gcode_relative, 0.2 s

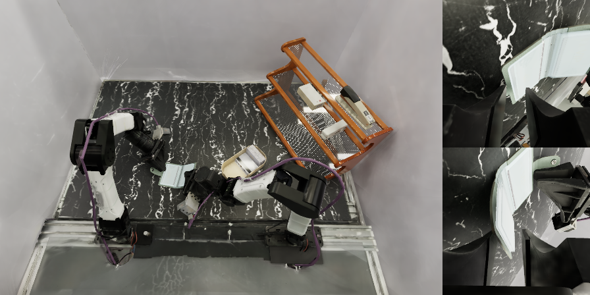R 203 84 54, 30 75 -59, 21 55 81, 30. L 263 201 21, -21 -62 -75, -20 -73 66, 22. Camera -179 -40 931, 51 0 -86, 1 -100 1

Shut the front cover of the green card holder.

T1 G91 G1 X4.0 Y14.2 Z8.1 A0.0 B0.0 C0.0 S30.1
T2 G91 G1 X0.0 Y0.0 Z0.0 A0.0 B0.0 C0.0 S21.8
